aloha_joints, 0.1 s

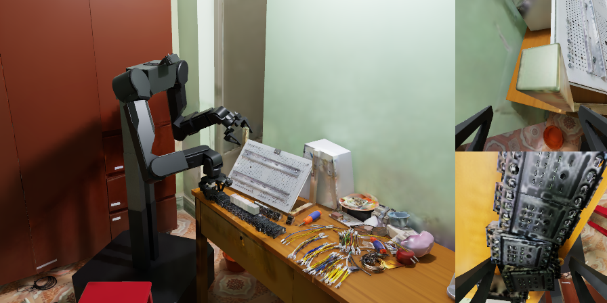R joints -24 16 62 -94 -40 -82 81, 324 -91 22, -1 5 -100, -38 -92 -4, 84. L joints -5 -19 -5 125 2 -14 -66, 373 216 205, 78 -3 -62, -35 -85 -39, 99. Camera 970 -1741 874, -31 89 -34, 94 33 0
[-0.085, -0.339, -0.094, 2.180, 0.033, -0.244, -1.144, 0.99, -0.425, 0.286, 1.090, -1.634, -0.703, -1.423, 1.408, 0.84]

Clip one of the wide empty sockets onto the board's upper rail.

[-0.085, -0.339, -0.094, 2.180, 0.033, -0.244, -1.144, 0.99, -0.426, 0.284, 1.107, -1.640, -0.705, -1.432, 1.405, 0.79]
